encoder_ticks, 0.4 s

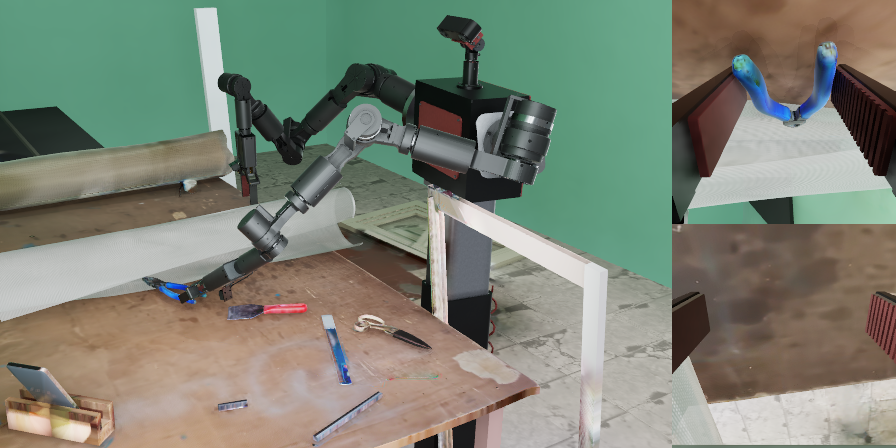R joints -70 61 125 -111 45 143 16, 428 -439 108, -4 -1 -100, 2 -100 1, 86. L joints -22 89 100 -63 69 48 -62, 689 -4 25, 43 -70 -57, 85 52 1, 52. Camera 940 1736 842, -32 -88 -34, -94 34 0
1247,2738,3466,783,2564,3679,2225,86,1799,3056,3187,1327,2837,2597,1345,52

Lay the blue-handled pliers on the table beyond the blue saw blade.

1246,2740,3464,783,2563,3678,2226,86,1779,3033,3186,1251,2807,2633,1418,11
